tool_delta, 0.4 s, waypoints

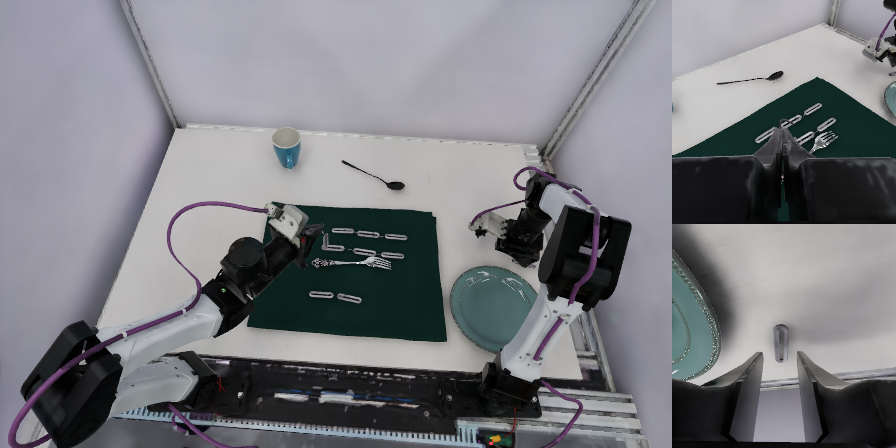R 483 901 491, -1 100 -1, 31 2 95, 32. L -30 710 451, 65 2 76, 76 0 -65, 1. Camera 930, 1 84 55, 100 -1 0

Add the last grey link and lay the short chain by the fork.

R498500506500500500501 L500500500500500500499
